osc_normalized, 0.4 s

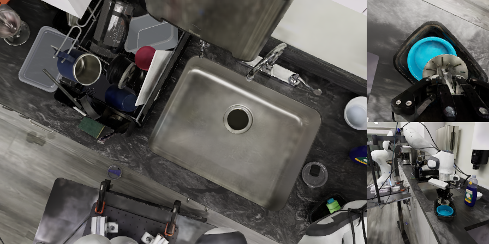R 279 -677 105, -2 -1 -100, -21 98 0, 15. Camera 307 -116 1304, 14 4 -99, 28 -96 0

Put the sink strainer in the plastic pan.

[-0.023, -0.028, -0.012, 0.000, 0.000, 0.000, 1.00]
